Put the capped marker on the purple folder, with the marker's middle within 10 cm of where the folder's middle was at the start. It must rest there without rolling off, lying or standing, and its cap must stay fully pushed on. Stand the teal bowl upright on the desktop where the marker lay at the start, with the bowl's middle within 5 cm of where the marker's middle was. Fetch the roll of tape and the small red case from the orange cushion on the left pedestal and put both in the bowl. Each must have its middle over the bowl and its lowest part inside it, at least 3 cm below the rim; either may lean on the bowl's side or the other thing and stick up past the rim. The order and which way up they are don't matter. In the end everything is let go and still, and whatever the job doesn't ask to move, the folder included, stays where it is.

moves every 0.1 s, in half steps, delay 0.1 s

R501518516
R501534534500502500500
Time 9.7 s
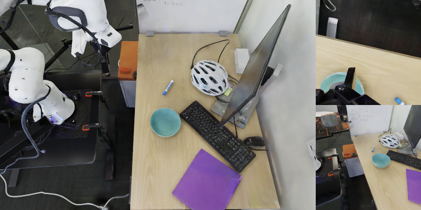C563 R447684387497599484481515597087e332600373

R501568565499504498500
R502598592501508497500
R500622614501510497500
R501634622501510497500
R500638626501512497500
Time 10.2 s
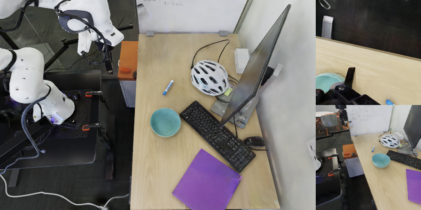C563 R447697400499599483483516597087e338598375

R500638626501512497500
R501640628501512497500
R501640628504512499500
R501640628504512499500
R505638627501512497500
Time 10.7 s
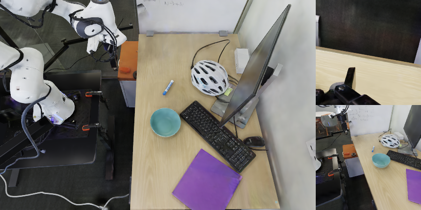C563 R446722423501599483489517598087e359594382

R510638630501512497500
R511640633503512497500
R510642636505510496500
R508646637506510494500
R502646630509510489500
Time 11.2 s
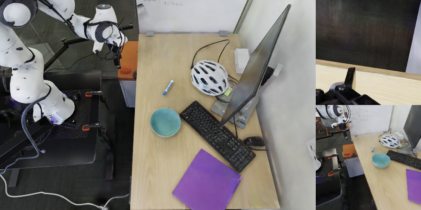C563 R446745444506598482494518598087e389598391

R501646622509508482500
R503642609511506475500
R508636599511504471500
R514630590513504468500
R517628587513502468500
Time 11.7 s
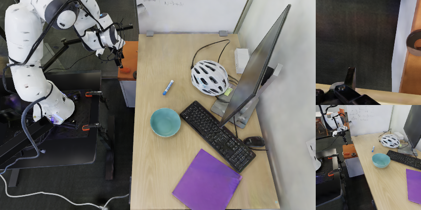C563 R445770464519597488498513599087e410614407

R520628584514502468500
R522630583514500468500
R526632576514500468500
R528632571513498470500
R531620555510498473500
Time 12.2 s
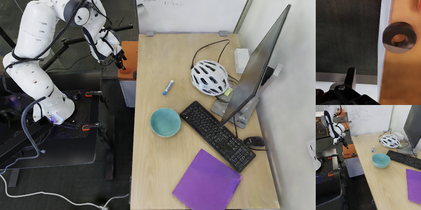C563 R447791477539592495500505600087e412631427

R531606542507498477500
R531584530506498481500
R528566520506498485500
R523548513504498488500
R522536508503498491500e515540506
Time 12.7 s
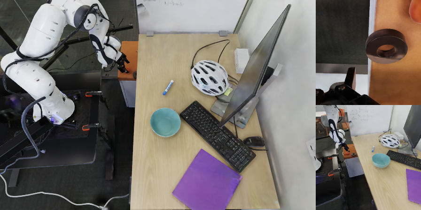C563 R450808483549587500499501600087e412647437

R515524506502500493500e513526500
R509514503
R505510503
R504506499
R501506497
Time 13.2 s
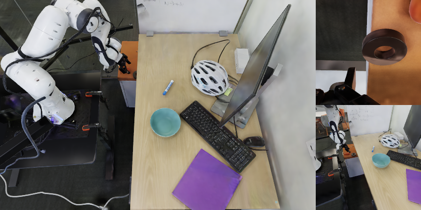C563 R452810484551586500499500600087e413651438

R501506497
R501506497
R501506497
hold
hold
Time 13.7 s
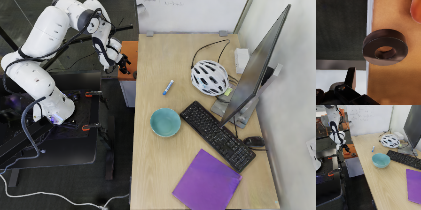C563 R452811484552586501499500600087e413652438

hold
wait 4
R512516498499498498500
R525532498499496496500
R544560498500496494500
R558582497500496494500e538588494
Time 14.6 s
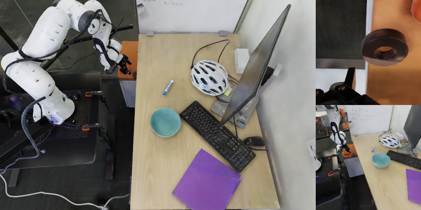C563 R454813484553585501497500600087e414654438

R559588499e542594488
R553586501
R542570505
R530556509
R521540512e522548484
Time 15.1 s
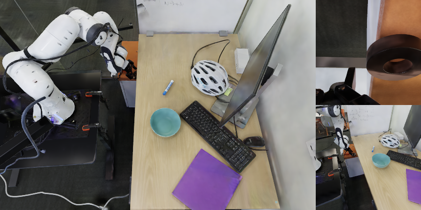C563 R463826482555583501498500600087e420667436

R513530513499494503500e521538482
R509520508497494503500
R507512502497494503500
R504508501496494501500
R501504502496494501500
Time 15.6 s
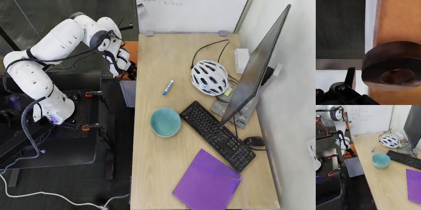C563 R466830484555583502498498600087e422673434

R499504503496494501500
R496504501496496501500
R497504499
R499504498
hold
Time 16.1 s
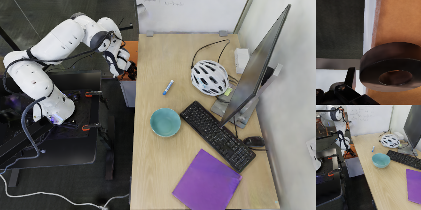C563 R466830484555583503496499600087e423673434

hold
hold
hold
hold
hold
R497500499498500501460
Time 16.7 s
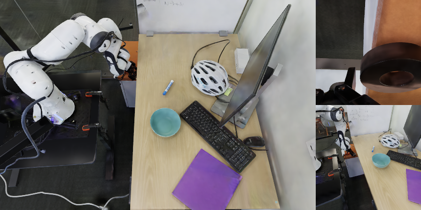C563 R466831484555584503495500600087e423673434

R497500499498500501460
R497500499498500501460
R500498500500500500460
R500498500500500500460
R500498500500500500460
